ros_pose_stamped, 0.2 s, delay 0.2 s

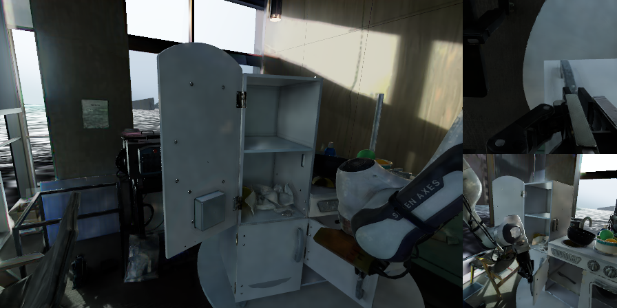R 363 -74 302, 3 -34 -94, 100 8 1, 13. Camera 56 496 746, 87 -45 -22, -45 -89 3
pose: {position: {x: 0.3630, y: -0.0743, z: 0.3020}, orientation: {x: 0.668, y: 0.723, z: -0.116, w: 0.129}}
gripper: {position: 0.0132}

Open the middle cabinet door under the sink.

pose: {position: {x: 0.3612, y: -0.0727, z: 0.3011}, orientation: {x: 0.665, y: 0.726, z: -0.115, w: 0.130}}
gripper: {position: 0.0383}
